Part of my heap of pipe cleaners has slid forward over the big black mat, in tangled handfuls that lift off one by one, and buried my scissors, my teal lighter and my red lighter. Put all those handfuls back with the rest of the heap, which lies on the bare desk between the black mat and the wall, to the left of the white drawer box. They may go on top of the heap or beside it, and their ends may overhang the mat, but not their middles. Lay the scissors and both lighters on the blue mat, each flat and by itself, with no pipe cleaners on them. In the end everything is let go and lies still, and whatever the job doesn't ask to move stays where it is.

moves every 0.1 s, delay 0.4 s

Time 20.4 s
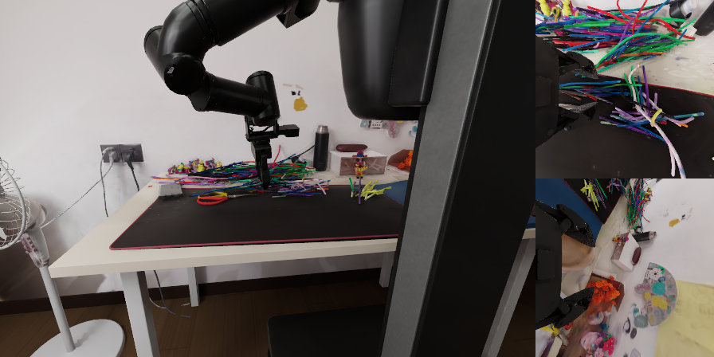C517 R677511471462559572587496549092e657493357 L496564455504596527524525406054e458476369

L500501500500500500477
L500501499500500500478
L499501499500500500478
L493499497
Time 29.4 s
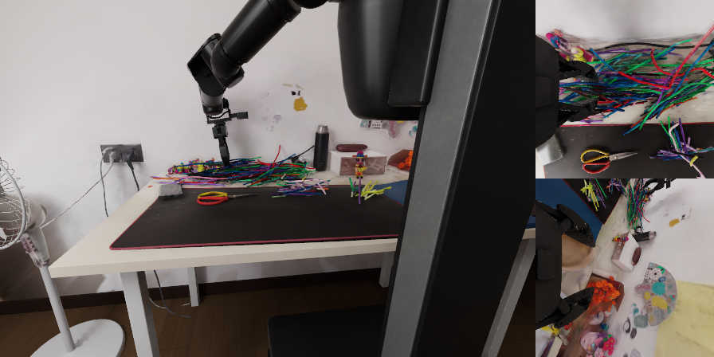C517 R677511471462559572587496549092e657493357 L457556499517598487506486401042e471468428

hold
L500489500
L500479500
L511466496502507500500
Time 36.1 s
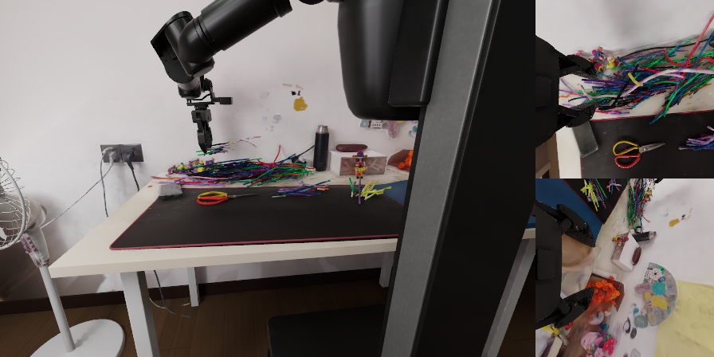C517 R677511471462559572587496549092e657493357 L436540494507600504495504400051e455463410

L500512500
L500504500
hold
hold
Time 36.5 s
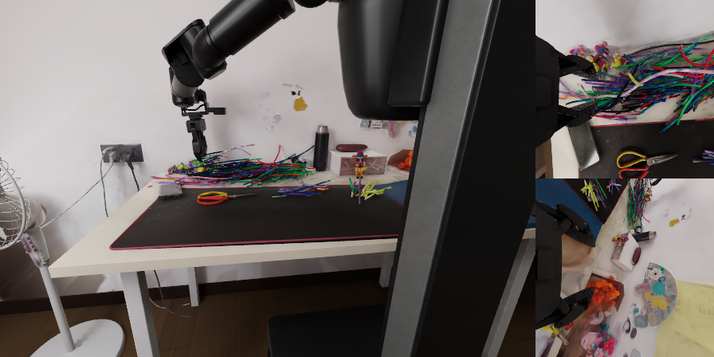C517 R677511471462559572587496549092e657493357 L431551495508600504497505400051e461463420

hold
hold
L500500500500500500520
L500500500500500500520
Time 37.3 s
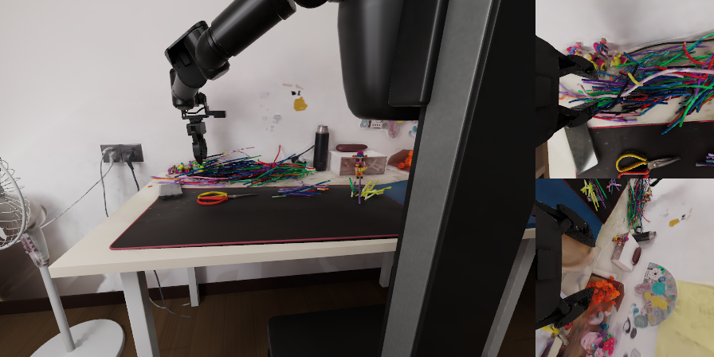C517 R677511471462559572587496549092e657493357 L431552495508600504497504400056e462463421

hold
hold
L500491500
L500483500
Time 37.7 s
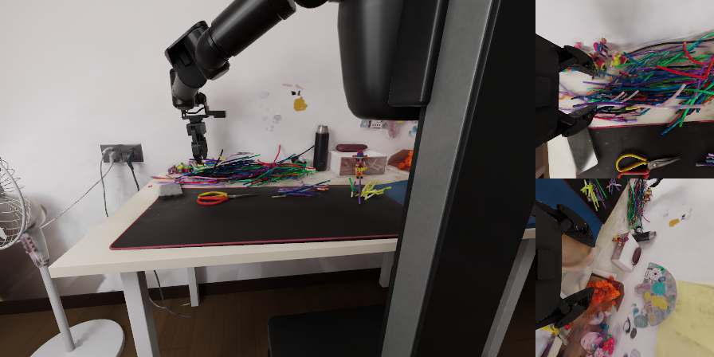C517 R677511471462559572587496549092e657493357 L431552495508600504497504400070e462463421

L509469493
L518459486501499499500
L535473475501500499500
L547491466500500498500
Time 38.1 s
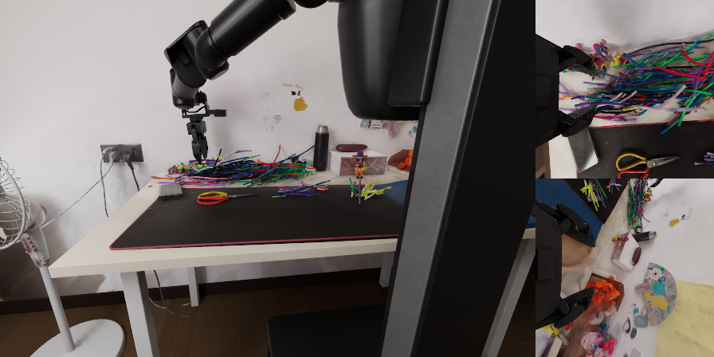C517 R677511471462559572587496549092e657493357 L432550496508600504497504400070e461463419

L557503459499501497500
L555502459500500498500
L555501459500500498500
L556502458499500497500e491476472
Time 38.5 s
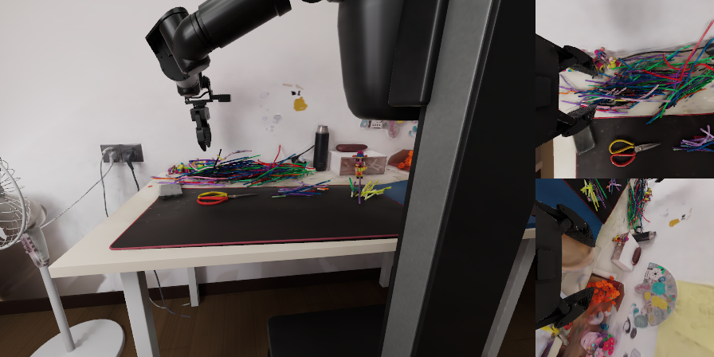C517 R677511471462559572587496549092e657493357 L444538488511599506500506400070e451460401

L555504458499500497500e493476479
L556507460499500497500
L554509460499500498500
L555512460499500497500
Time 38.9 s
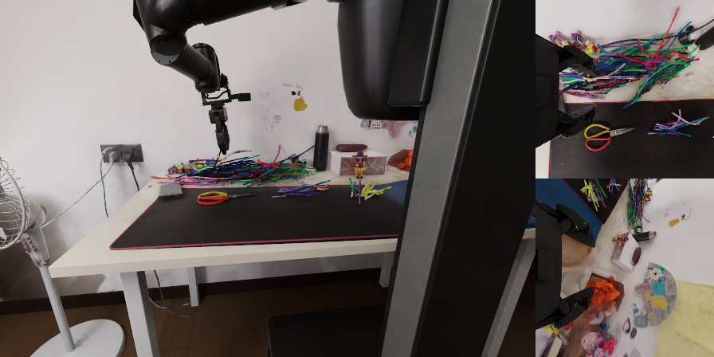C517 R677511471462559572587496549092e657493357 L466538473514599507503507400070e446452386

L555513459499500497500
L556513459499499496500
L556513460499499496500
L555513462499499496500
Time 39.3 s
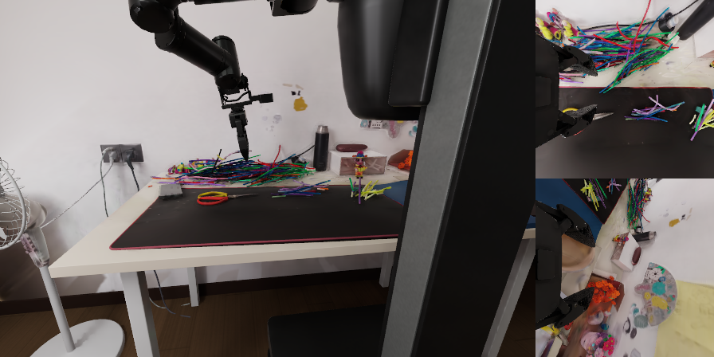C517 R677511471462559572587496549092e657493357 L487542458518598508505507400070e444447381

L544509470499500496500
L531505479499500497500
L513502491
L507501495
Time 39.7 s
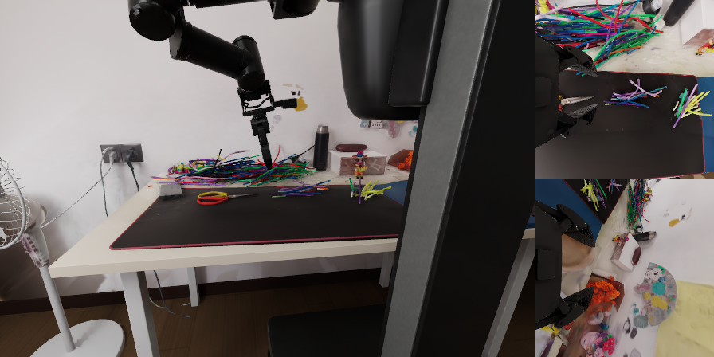C517 R677511471462559572587496549092e657493357 L507547444521597509508508401070e446452378

hold
hold
hold
L498509498501501500500
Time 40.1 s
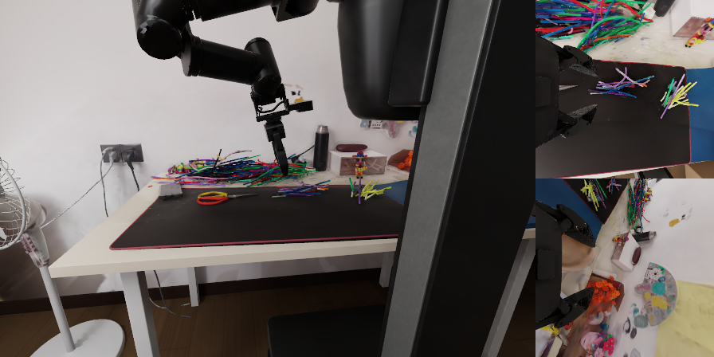C517 R677511471462559572587496549092e657493357 L514548439524597509508507401070e448459377

L497518497
L495530496
L498536498500501500500
L500533499
L500526500
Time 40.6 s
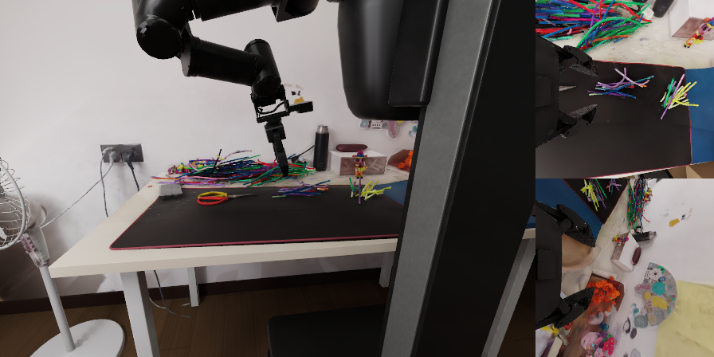C517 R677511471462559572587496549092e657493357 L514551439524597510507508401070e448460376

L500520501
L500517501
L500509501500499500460
L500503501500499500460
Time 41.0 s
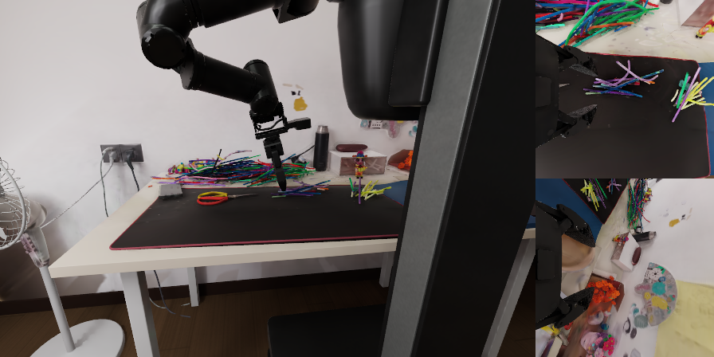C517 R677511471462559572587496549092e657493357 L513562439524597510506509401070e450464374

L500500501500500500460
L500500500500500500460
L499500500500500500467
L500500500500500500479
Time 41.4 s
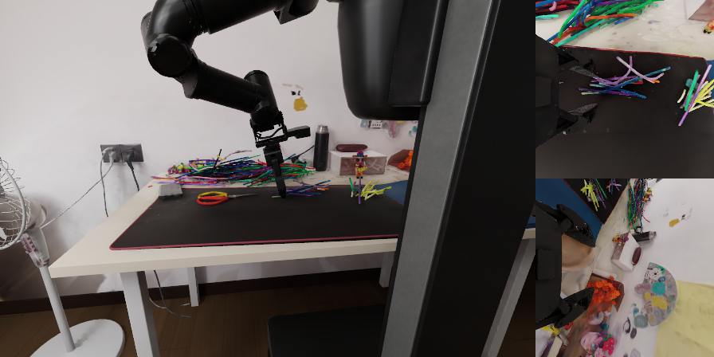C517 R677511471462559572587496549092e657493357 L513568439524597510507508401045e452468374

L500500500500500500491
L500500500500500500491
L500500500500500500491
L500493500
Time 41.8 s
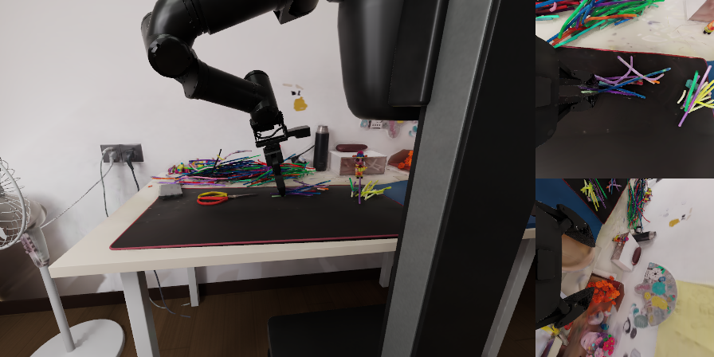C517 R677511471462559572587496549092e657493357 L513568439524597510507508401010e452468374

L499486500
L500473500
L500465499
L501456501
L500452501501499500491
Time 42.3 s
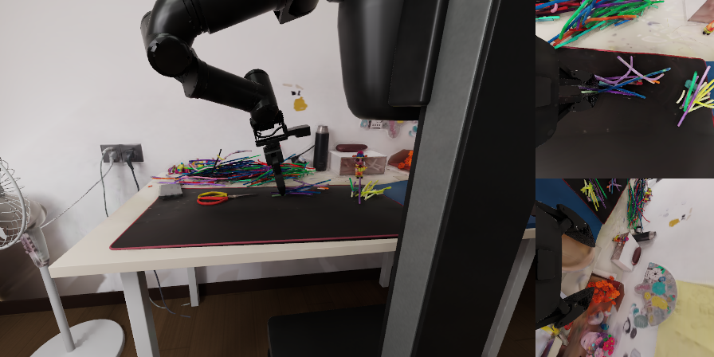C517 R677511471462559572587496549092e657493357 L513566439524597510507508401009e451467374

L500462502e494483500
L499474503e497492498
L500489500
L500496500
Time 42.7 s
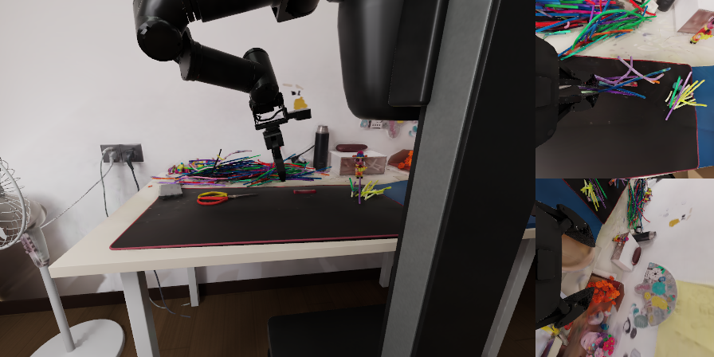C517 R677511471462559572587496549092e657493357 L513552439524597509508507401009e448460375

hold
hold
hold
hold
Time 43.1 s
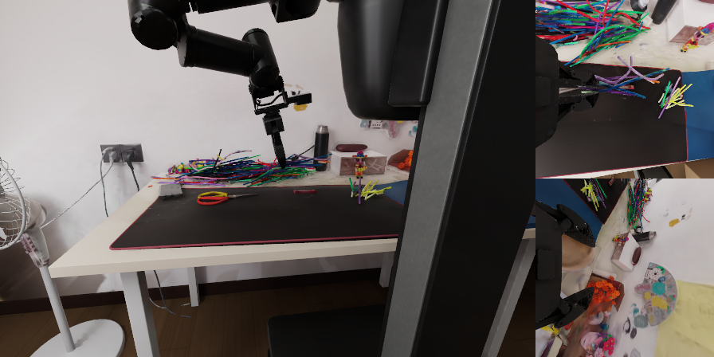C517 R677511471462559572587496549092e657493357 L513543440524596511508509401009e447455375

L501500509501498502492
L502500518502496504492
L508500537505491508492
L509500553507488511492
L515500564507487513492e540547587
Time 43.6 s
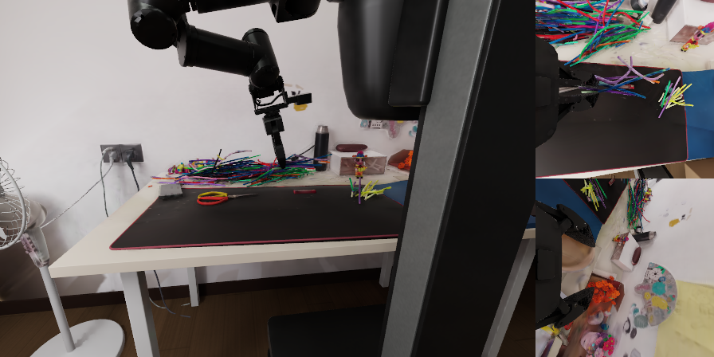C517 R677511471462559572587496549092e657493357 L512543441522597511509509401009e448459378

L515500574508487516492e554546591
L516500579507490514492e555533581
L516500583506492511492e553523570
L512507567504497506492e540515542
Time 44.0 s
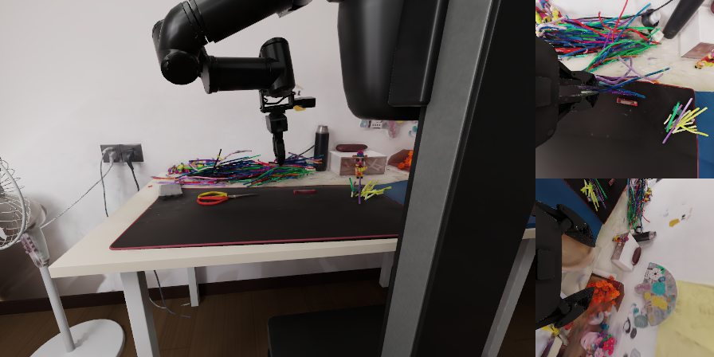C517 R677511471462559572587496549092e657493357 L512543456507598520523518404009e457473392

L504514545502499503492
L501524520
L501530507
L500530499
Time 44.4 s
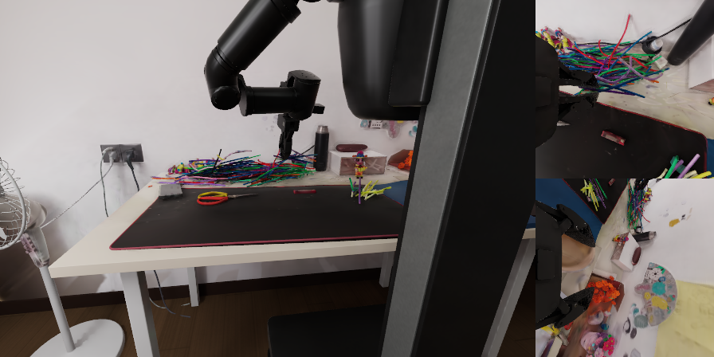C517 R677511471462559572587496549092e657493357 L517544484491596527528528408009e473484413

L501524499e514517485
L501513500e510512490
L500506498
hold
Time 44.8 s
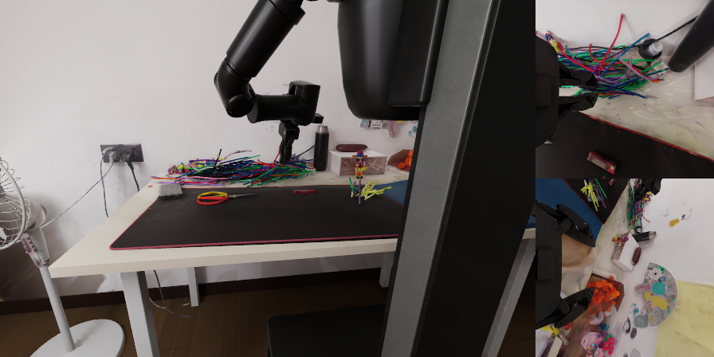C517 R677511471462559572587496549092e657493357 L517555489490596527529529409009e479489413

hold
hold
hold
L501500500500500500524
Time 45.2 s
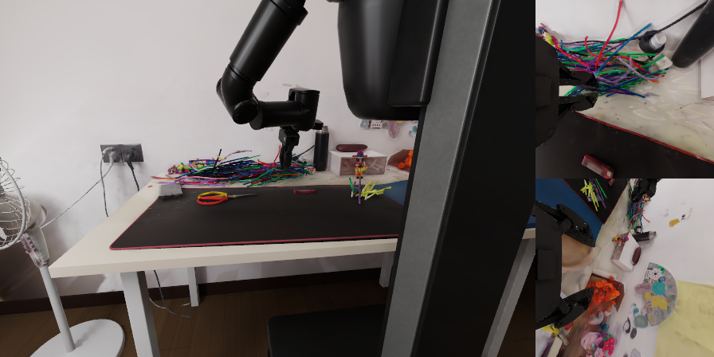C517 R677511471462559572587496549092e657493357 L517558489490596527529529409009e482492410

L501500500500500500524
L500500500500500500521
L500500500500500500509
hold
hold
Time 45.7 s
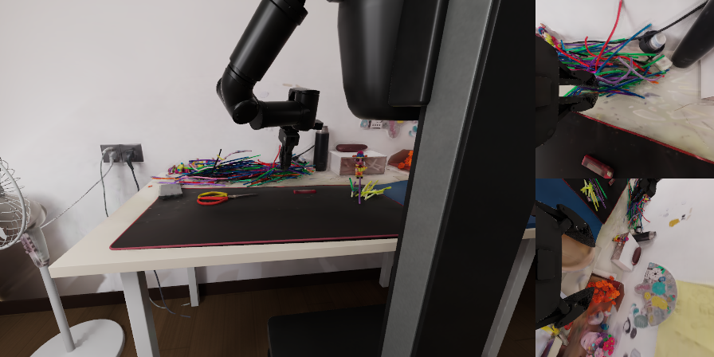C517 R677511471462559572587496549092e657493357 L517558489490596527529529409023e482492410

hold
hold
L500490500
L500479500
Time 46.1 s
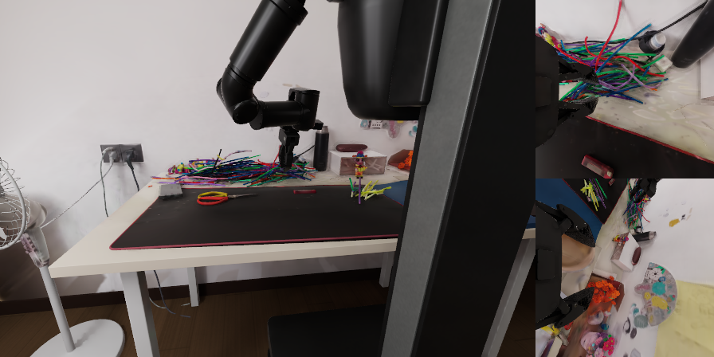C517 R677511471462559572587496549092e657493357 L517558489490596527529529409031e481491411

L506466497500506500500
L512460491500513500500
L522473483499525500500
L528489477498534500500
L530498471497537500500
L529498470497536500500
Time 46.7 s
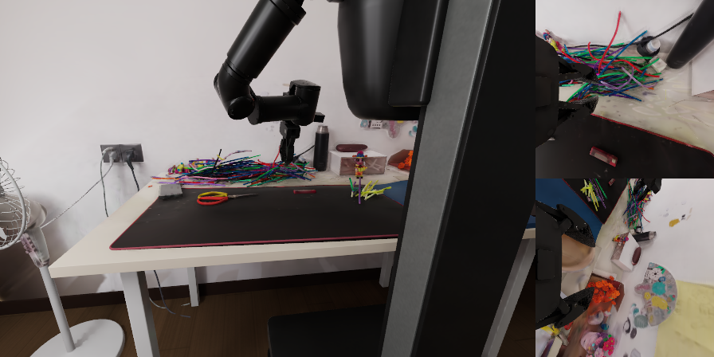C517 R677511471462559572587496549092e657493357 L519549487492596526524527407031e478489412

L529499470498536500500
L529499471498536501500
L529499471498536502500
L530499473498536502500
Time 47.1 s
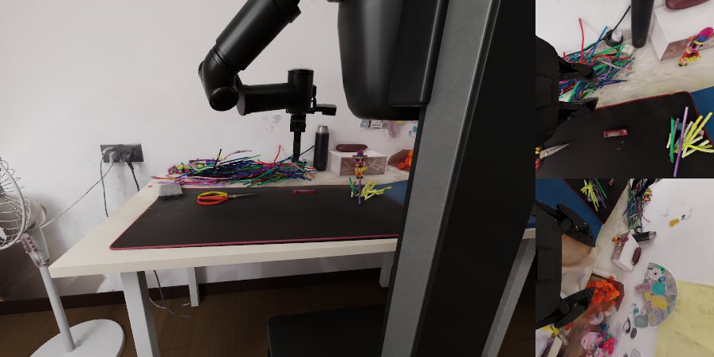C517 R677511471462559572587496549092e657493357 L531544477504597524479524405031e469483408

L530501473498536502516
L530502474499536502516
L531503473499537502527e513504518
L531504473499537503520e518506521
